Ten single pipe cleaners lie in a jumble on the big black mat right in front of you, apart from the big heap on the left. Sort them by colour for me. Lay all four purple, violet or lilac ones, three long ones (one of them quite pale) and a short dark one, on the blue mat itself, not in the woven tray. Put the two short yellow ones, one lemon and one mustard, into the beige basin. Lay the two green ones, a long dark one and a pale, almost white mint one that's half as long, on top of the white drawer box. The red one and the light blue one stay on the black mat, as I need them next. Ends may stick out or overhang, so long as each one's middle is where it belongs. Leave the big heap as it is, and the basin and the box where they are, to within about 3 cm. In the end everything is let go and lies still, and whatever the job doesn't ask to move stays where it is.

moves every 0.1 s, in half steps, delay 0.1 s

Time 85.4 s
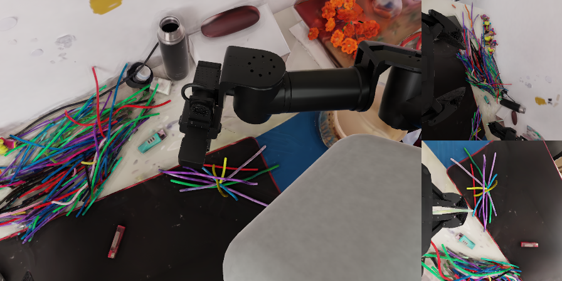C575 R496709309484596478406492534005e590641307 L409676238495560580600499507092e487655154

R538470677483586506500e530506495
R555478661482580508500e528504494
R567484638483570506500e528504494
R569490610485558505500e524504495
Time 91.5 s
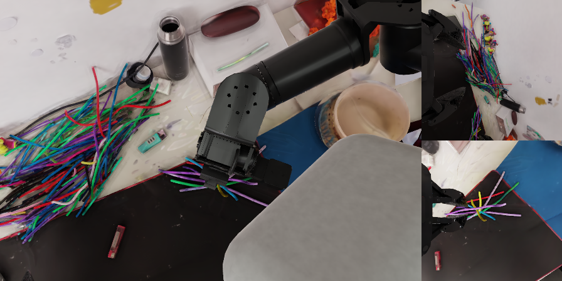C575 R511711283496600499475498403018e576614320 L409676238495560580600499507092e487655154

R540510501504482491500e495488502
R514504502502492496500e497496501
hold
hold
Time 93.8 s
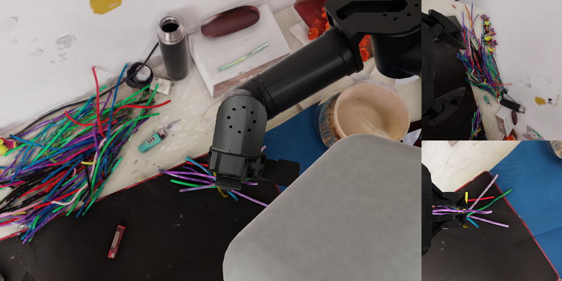C575 R516720283500600500482500402006e574617319 L409676238495560580600499507092e487655154

R501500498500500500495
hold
hold
R500494500500500500507
R500486500
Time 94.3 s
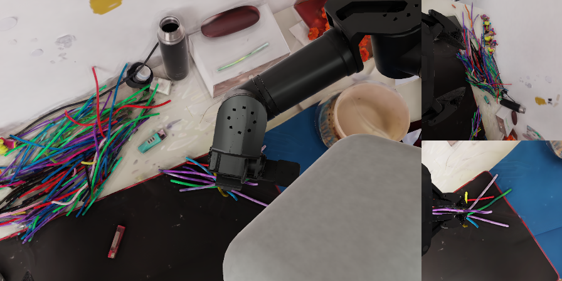C575 R516720283500600500482500402005e575616319 L409676238495560580600499507092e487655154

R499476502
R497470503
R496468505
R496474505
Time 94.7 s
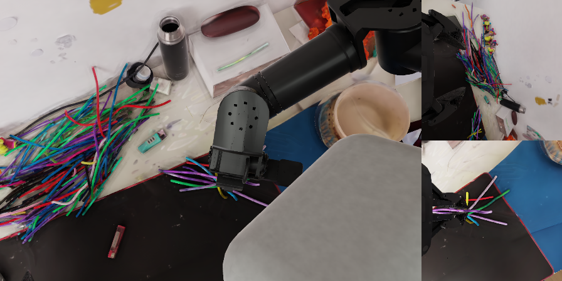C575 R516715283501600500482500402005e575614320 L409676238495560580600499507092e487655154

R496474505
R498470504
R498466504
R497466503
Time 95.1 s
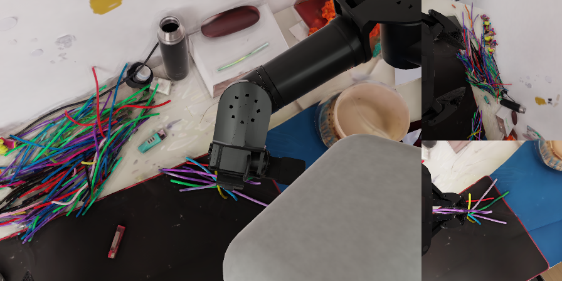C575 R516710283501600500482500402005e576611321 L409676238495560580600499507092e487655154

R497468503
R496476505
R498476506
R498470504
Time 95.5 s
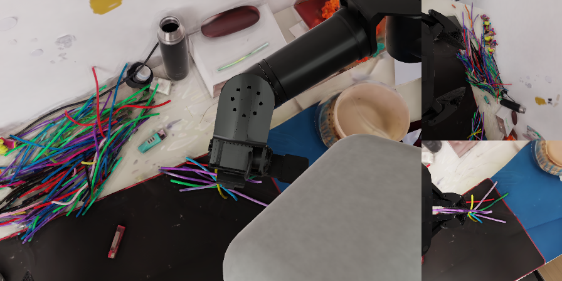C575 R516705283501600500482500402005e576608322 L409676238495560580600499507092e487655154

R497466503
R497468503
R496468505
R498476506
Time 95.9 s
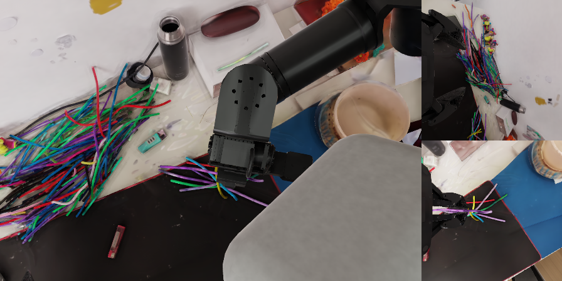C575 R516699283501600499482500402005e577605322 L409676238495560580600499507092e487655154

R498486506
R499496502
hold
hold
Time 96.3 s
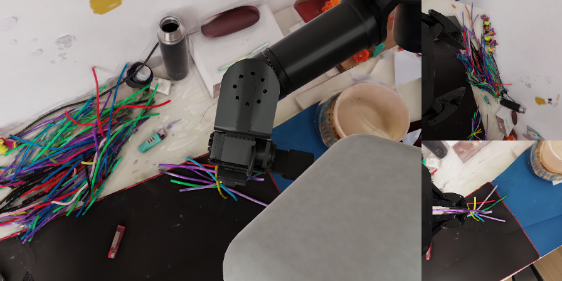C575 R516698283500600500482500402005e578604323 L409676238495560580600499507092e487655154

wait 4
R504502506500502500500e506500500
R518516518502508501500e524504504
R541536532506516500500e550512505
R568552539507524499500e575520502
R593564538506530500500e598522499
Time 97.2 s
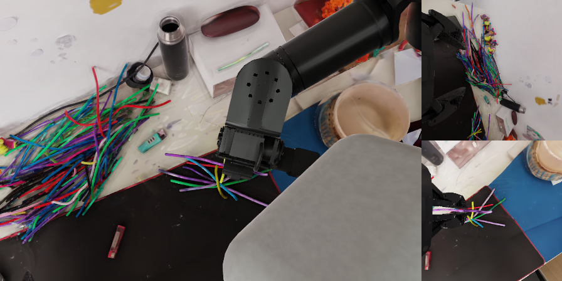C575 R522703290499600504472504404005e587606323 L409676238495560580600499507092e487655154

R610568536506534500500e619522490
R627568522506538500500e630522478
R633562507506542502500e638518464
R635550486502542505500e642510450
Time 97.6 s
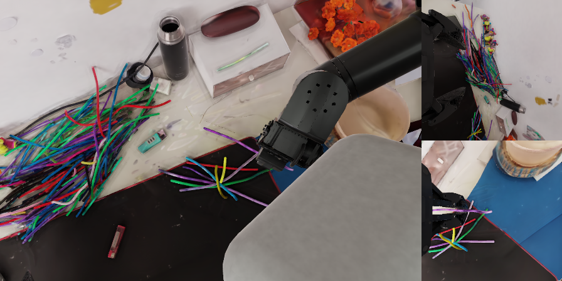C575 R545716297498599512447509416005e611609318 L409676238495560580600499507092e487655154

R631536471501542507500e639502436
R621522459501544507500e631496424
R605506450501544509500e618488417
R587492447502542512500e605480411
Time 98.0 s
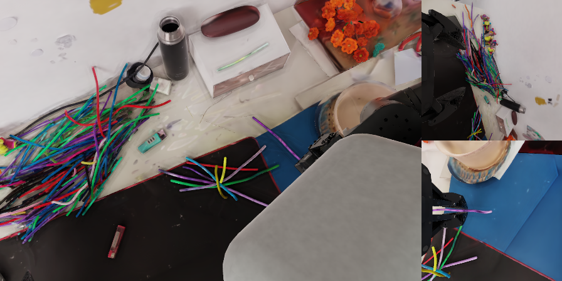C575 R567720293495599516423507437005e637608305 L409676238495560580600499507092e487655154

R570482451502540512500e590476412
R555476455501536509500e570476418
R540476466501530509500e552476431
R526480474501524507500e536480448
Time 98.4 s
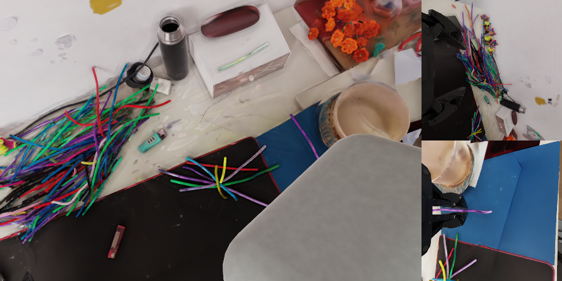C575 R578715286492598521409501458005e652604290 L409676238495560580600499507092e487655154

R515486485500514504500e518488471
R506496490e507494488
R503500497
hold
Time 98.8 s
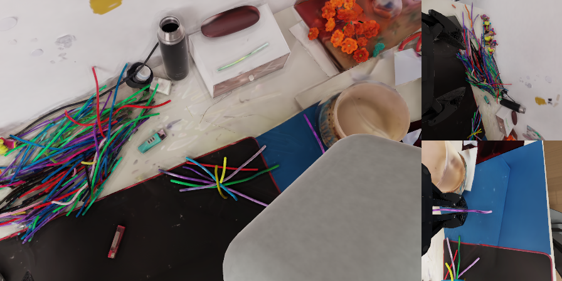C575 R580714284491597521407500464005e655602285 L409676238495560580600499507092e487655154

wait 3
R501512498
R501524498
R503532499
R503524497
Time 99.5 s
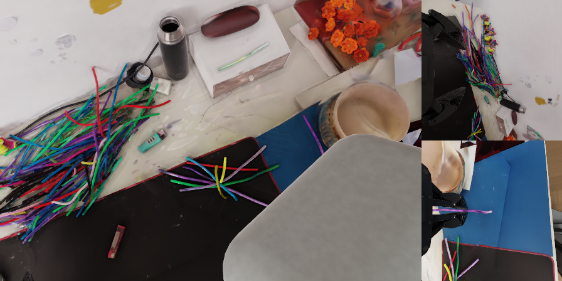C575 R580717284491597522407499464005e654604287 L409676238495560580600499507092e487655154

R502522496
R501526498
R501532498
R503532499
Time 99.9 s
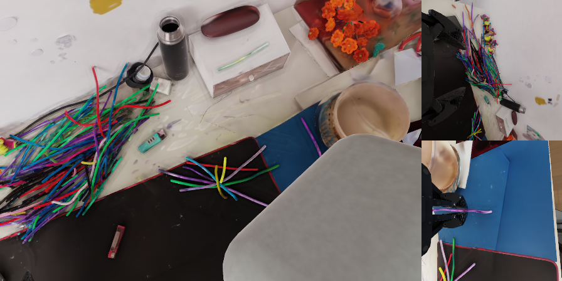C575 R580722284491597522407500464005e652606290 L409676238495560580600499507092e487655154

R502532496
R503522497
R502514496
R501506498500500500514
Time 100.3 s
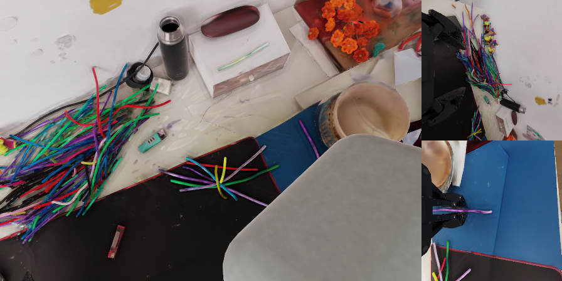C575 R580726284491597521407500464005e650609292 L409676238495560580600499507092e487655154

R501504498500500500513
R501490498501500498511
R500478500
R496470500
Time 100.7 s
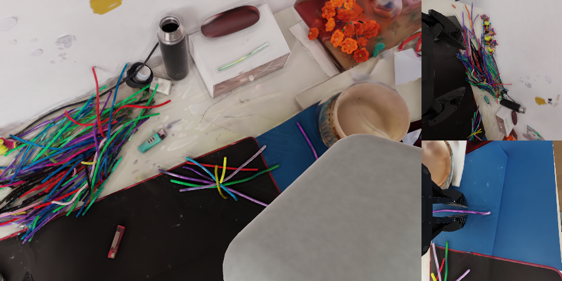C575 R580725283492597521407500464017e650609292 L409676238495560580600499507092e487655154

R496474505
R488478504
R483480506
R476478505
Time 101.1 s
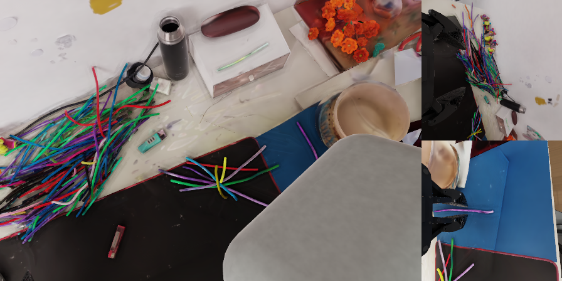C575 R579720284492597522407501464018e651607291 L409676238495560580600499507092e487655154

R475478507
R474478506
R479482504
R488490502
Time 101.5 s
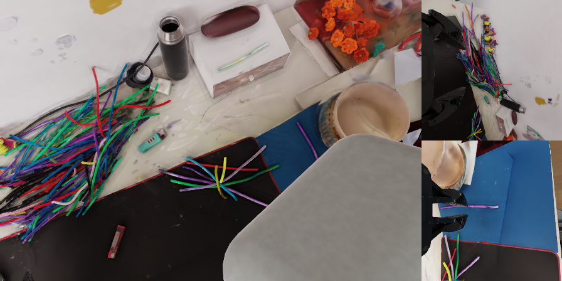C575 R575716285492597522407501464018e650607292 L409676238495560580600499507092e487655154

R497496503
hold
hold
hold
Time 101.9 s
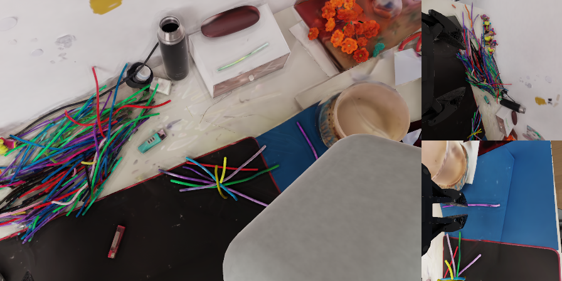C575 R574716285492597522407500464018e649608293 L409676238495560580600499507092e487655154

hold
R493502506499502502500e496504505
R475510518497506501500e481514520
R450520538498512504500e457532541
R419524551498516506500e436546556
R393524551495522507500e417556559
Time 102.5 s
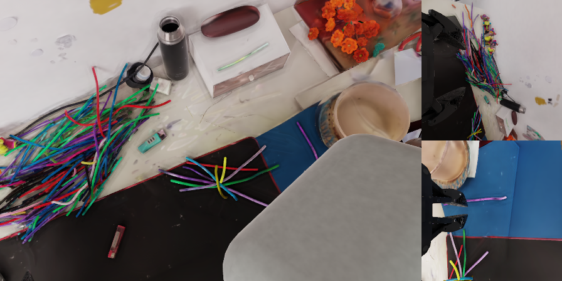C575 R565719291492598520404498472018e641613299 L409676238495560580600499507092e487655154

R363518550491526511500e401564557
R346510534486530514500e393566545
R338498520483534515500e389566534
R345490499479532513500e394560521
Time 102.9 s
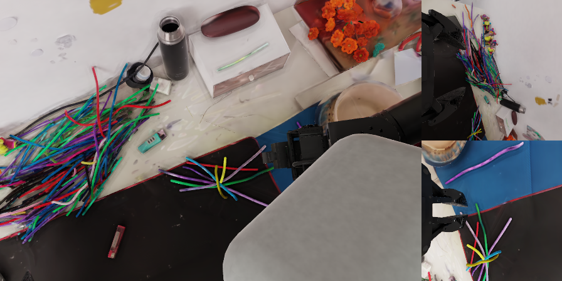C575 R536721298487598513401488494018e622625308 L409676238495560580600499507092e487655154

R365486486478528511500e407550510
R395484483482524508500e428538503
R436488487489516506500e455524499
R474496494495506502500e483510500
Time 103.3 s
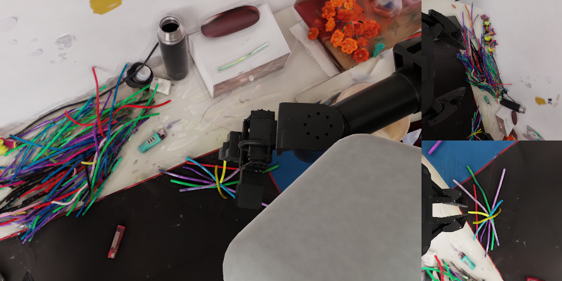C575 R515718295482598503402482512018e608632311 L409676238495560580600499507092e487655154

R496502498
hold
R501502498
R502502496
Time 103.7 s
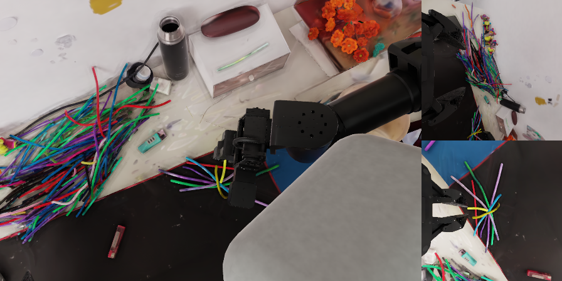C575 R514718295483598502402483513018e606633311 L409676238495560580600499507092e487655154

R501502498
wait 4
R501504498493500495500
R500508500488498493500
R497508507483500489500
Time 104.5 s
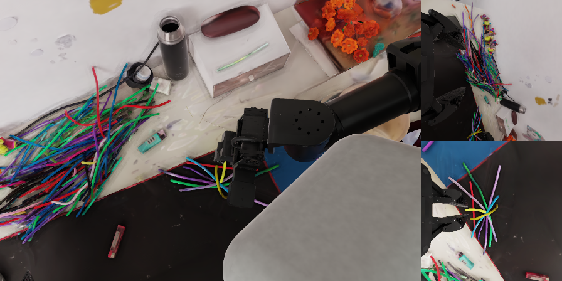C575 R515719294486599497402487513018e604633311 L409676238495560580600499507092e487655154

R495508511479500487500
R493508512479500487500
R497510514480500485500
R497518512489500491500
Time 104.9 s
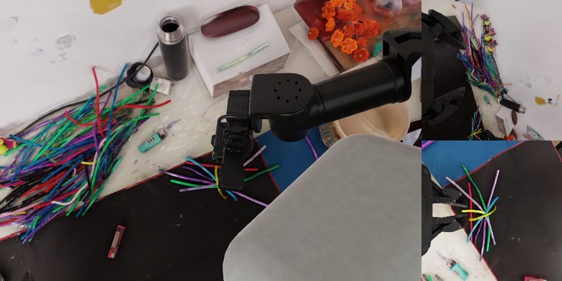C575 R515722294497598480401499513018e600633312 L409676238495560580600499507092e487655154

R495524511
R498528504
R503528499
R502520501
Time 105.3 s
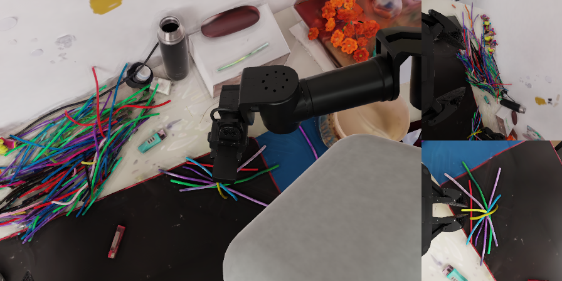C575 R514726295497598479401500513018e597634312 L409676238495560580600499507092e487655154

R502514501
R500508500500500500495
R502504501500500500495
R500502500500500500494
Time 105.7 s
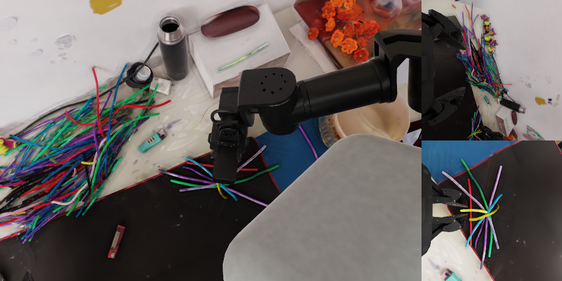C575 R514728295498598479401500513015e597635311 L409676238495560580600499507092e487655154

R500502500500500500494
R500502500500500500495
R500500500500500500495
R500500500500500500495
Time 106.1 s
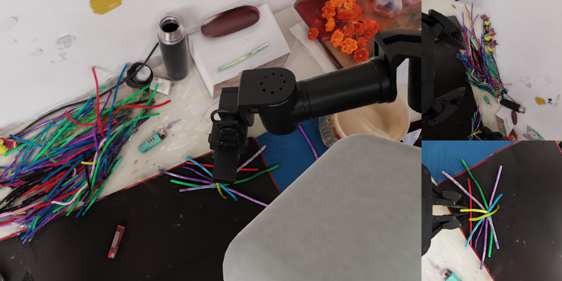C575 R514728295497598479401500513007e597635311 L409676238495560580600499507092e487655154

R500500500500500500495
R500500500500500500495
hold
hold
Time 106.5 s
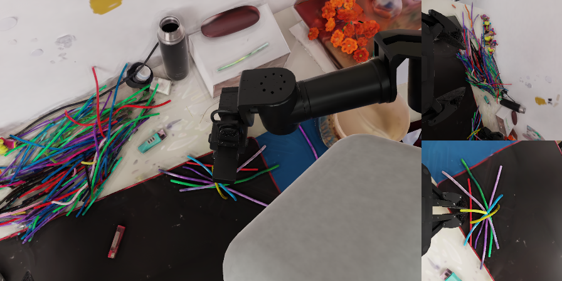C575 R514728295497598479401500513005e597635311 L409676238495560580600499507092e487655154

R500494500500500500507
R500486500
R499476502
R500470506
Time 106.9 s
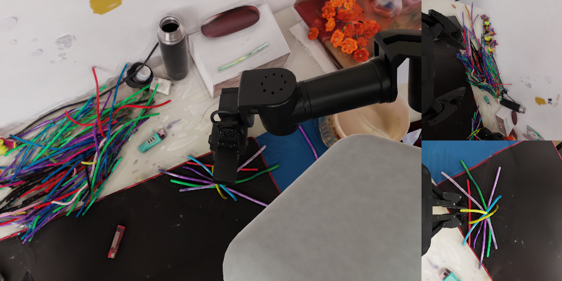C575 R515726294498598479401501513005e597634312 L409676238495560580600499507092e487655154

R498466506
R498466506
R498466506
R500476506
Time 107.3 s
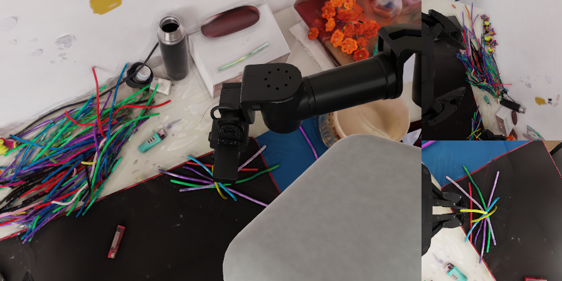C575 R515720294498598479401501513005e598633313 L409676238495560580600499507092e487655154

R498488506
R500494504
R500496504
R498496504
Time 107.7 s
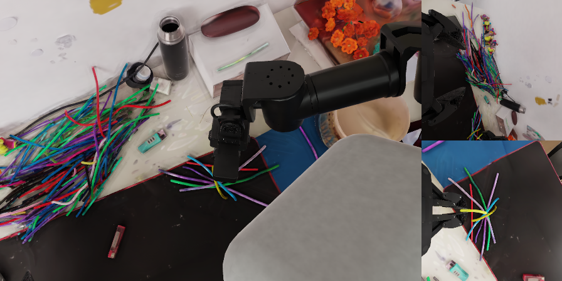C575 R514719294498598479401500513005e599632313 L409676238495560580600499507092e487655154

R498498504
R500498504
R498498504
hold
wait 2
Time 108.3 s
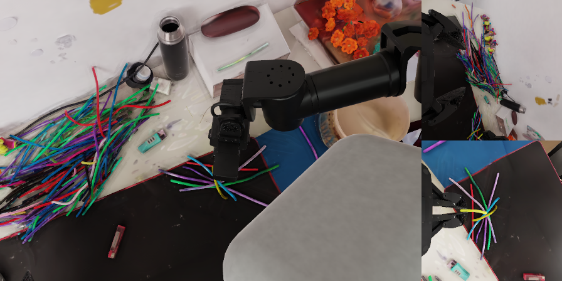C575 R514719295498598479401500513005e600631313 L409676238495560580600499507092e487655154

hold
R506500507502500501500e508496501
R522496526506496502500e524486504
R543492552509492504500e545474507
R564486576514490503500e564460507
R586478591516490502500e581448503
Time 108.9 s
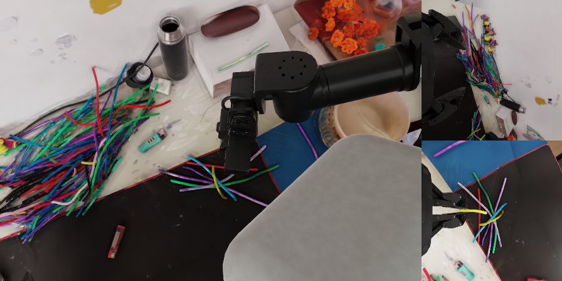C575 R522717304496599484400497508005e608626314 L409676238495560580600499507092e487655154

R603468596518486503500e595438496
R621460595518484503500e606430485
R636452586519484501500e612424470
R646446571518484499500e611424455
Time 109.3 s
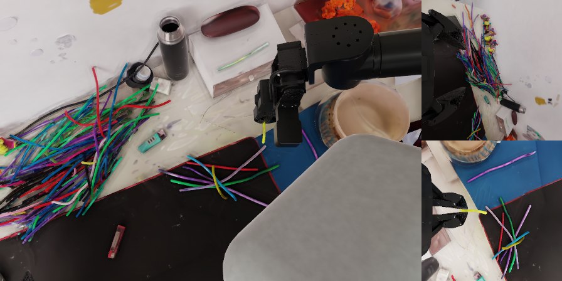C575 R545709323495600496400495496005e627614310 L409676238495560580600499507092e487655154

R650442551514484497500e607426438
R648442530512486498500e600432424
R643444511510488497500e591440414
R635450492506490496500e578450409
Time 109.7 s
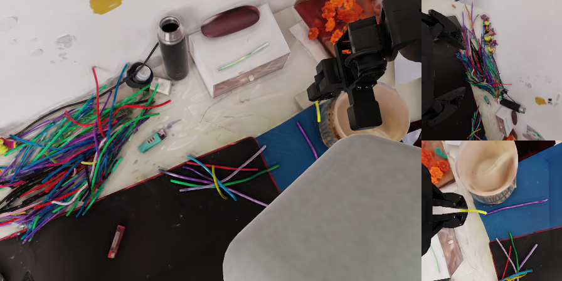C575 R575698329497600504401498485005e646600297 L409676238495560580600499507092e487655154

R619456479503490497500e565460410
R601462474503492499500e552470415
R579472470501494498500e538480427
R558480474e525486443
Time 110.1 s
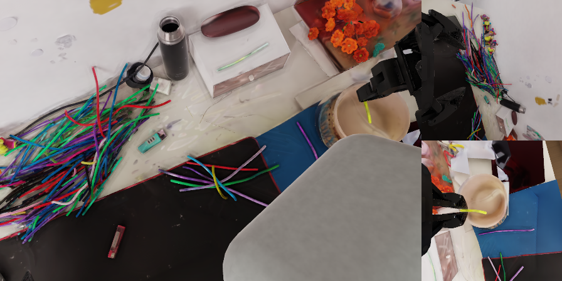C575 R597690324499600505402500479005e657593282 L409676238495560580600499507092e487655154

R531488482e514492467
R513496495e506496485
hold
hold
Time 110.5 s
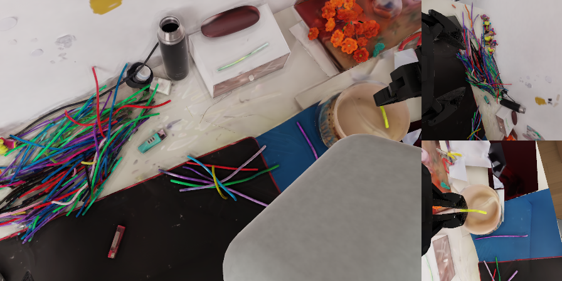C575 R601689322498600506402500479005e660592277 L409676238495560580600499507092e487655154

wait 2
R502518501e497500507
R506562507499502497500e489504526
R510614508e479514546
R510644496e474526552
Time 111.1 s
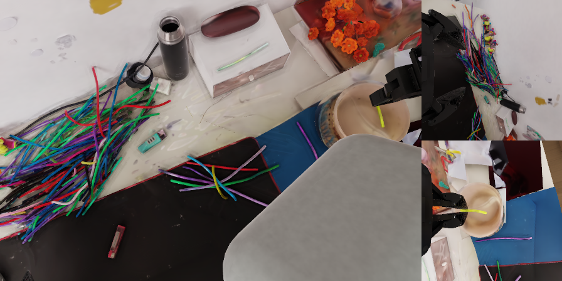C575 R601700325499600507402500479005e658594280 L409676238495560580600499507092e487655154

R511638479496498498500e476530544
R508598475496496500500e484524528
R506544481e493512512
R504512495
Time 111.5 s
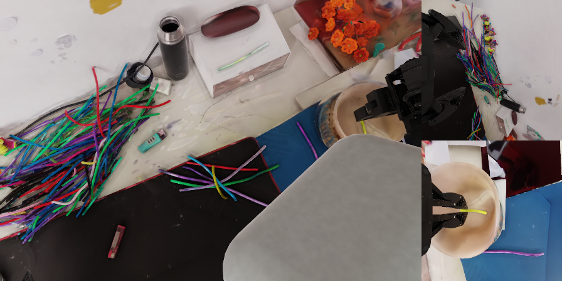C575 R602719322498600505403500477005e655598287 L409676238495560580600499507092e487655154

hold
hold
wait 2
R498502499502500501514
R500502500502500501513
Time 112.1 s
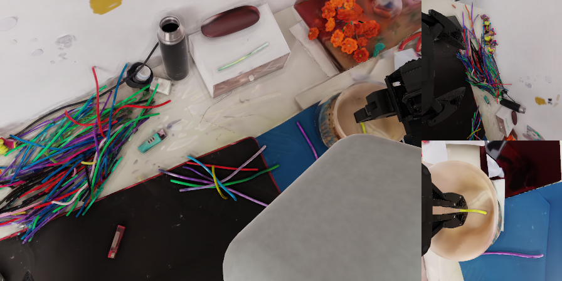C575 R602720323498600506403500478007e655598287 L409676238495560580600499507092e487655154

R500500496500500500511
hold
hold
hold
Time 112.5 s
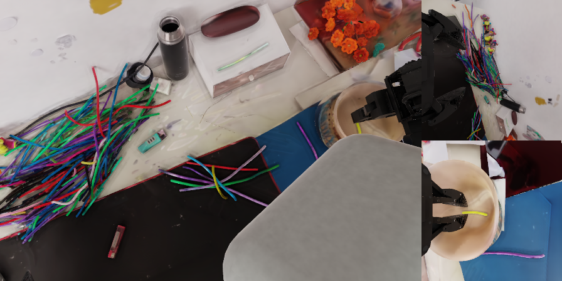C575 R602720322498600506403500478018e655598287 L409676238495560580600499507092e487655154

hold
R501482503499502497500e502496496
R503434510e512482481
R498380516500504500500e522470462
R493350517504502502500e526470446
